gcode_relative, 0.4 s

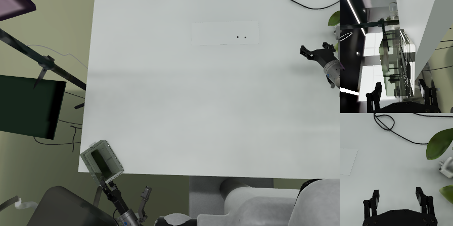R 576 -242 109, 80 10 -59, 13 -99 1, 72. L 52 553 28, 80 61 0, 0 0 -100, 72. Camera 143 191 991, 20 11 -97, 2 -99 -11

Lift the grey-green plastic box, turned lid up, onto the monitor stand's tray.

T2 G91 G1 X8.3 Y8.2 Z-0.3 A0.0 B0.0 C0.2 S72.4
